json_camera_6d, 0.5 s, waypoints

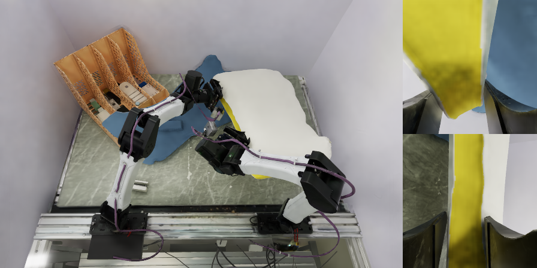R 155 14 922, 32 -58 75, 42 -62 -66, 48. L 85 -194 1066, 85 -10 51, -35 61 71, 50. Camera 963, 4 -52 -85
{"right": {"position": [0.155, 0.014, 0.922], "rotation": [-0.848, -0.529, -0.045, 0.422, -0.621, -0.660], "gripper": 0.048}, "left": {"position": [0.085, -0.194, 1.066], "rotation": [0.384, 0.789, -0.479, -0.353, 0.605, 0.713], "gripper": 0.050}}

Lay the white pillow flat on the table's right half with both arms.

{"right": {"position": [0.179, 0.035, 0.965], "rotation": [-0.758, -0.629, 0.172, 0.313, -0.581, -0.751], "gripper": 0.014}, "left": {"position": [0.143, -0.185, 1.119], "rotation": [0.288, 0.820, -0.495, -0.350, 0.571, 0.742], "gripper": 0.008}}
